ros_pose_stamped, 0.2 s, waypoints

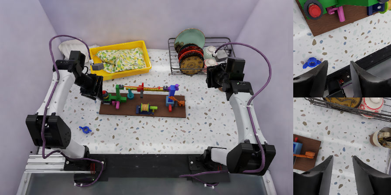R 354 -312 229, 77 11 -63, 21 -98 8, 35. L 274 237 189, 15 -37 -92, -27 -91 32, 41. Camera -159 8 966, 49 -1 -87, 0 -100 1
right_pose: {position: {x: 0.3541, y: -0.3117, z: 0.2294}, orientation: {x: -0.895, y: -0.111, z: -0.431, w: 0.008}}
right_gripper: {position: 0.0354}
left_pose: {position: {x: 0.2740, y: 0.2370, z: 0.1888}, orientation: {x: 0.971, y: -0.120, z: 0.101, w: 0.179}}
left_gripper: {position: 0.0415}

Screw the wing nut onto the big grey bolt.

right_pose: {position: {x: 0.3566, y: -0.3153, z: 0.2289}, orientation: {x: -0.895, y: -0.107, z: -0.434, w: -0.001}}
right_gripper: {position: 0.0365}
left_pose: {position: {x: 0.2728, y: 0.2403, z: 0.1873}, orientation: {x: 0.972, y: -0.125, z: 0.103, w: 0.171}}
left_gripper: {position: 0.0420}
